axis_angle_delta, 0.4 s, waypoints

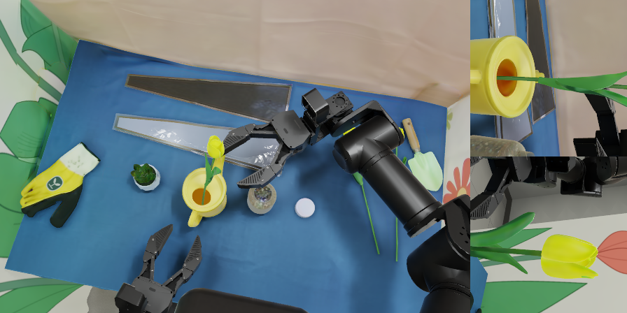R 354 60 193, -65 75 -7, 76 65 -10, 74. L 209 133 127, 90 -20 -38, -21 -98 0, 56. Camera 154 12 1011, 27 5 -96, 18 -98 0

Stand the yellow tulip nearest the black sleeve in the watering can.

right position: 1.3 -1.1 0.6; gripper: 7.8
left position: 0.0 0.0 0.0; rotation: -0.39 -0.55 0.74 0.5; gripper: 5.6
